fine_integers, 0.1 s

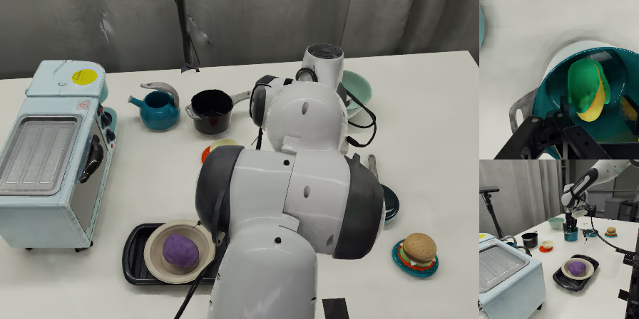R 674 -243 54, 0 0 -100, 22 98 0, 55. Camera -26 -22 938, 63 -5 -77, -8 -100 -1
67411,-24340,5426,-3475,-31195,34,5478

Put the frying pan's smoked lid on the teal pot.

67334,-24485,8642,-3485,-31194,27,5424
